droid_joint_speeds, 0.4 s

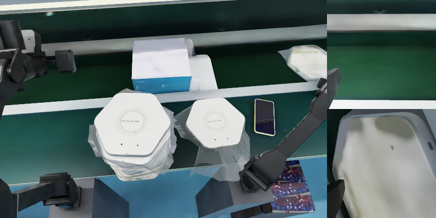R joints -51 144 120 -26 -13 75, 427 -777 49, 57 -35 -74, -63 39 -67, 86. L joints 0 70 73 -43 0 0, 355 308 288, 77 1 -64, 1 -100 -1, 86. Camera -124 2 764, 50 -4 -86, -9 -100 0

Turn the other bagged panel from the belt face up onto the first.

[0.06, 0.07, 0.08, 0.00, 0.04, 0.04, 0.00, 0.00, 0.00, 0.00, 0.00, 0.00, 0.00, 0.00]
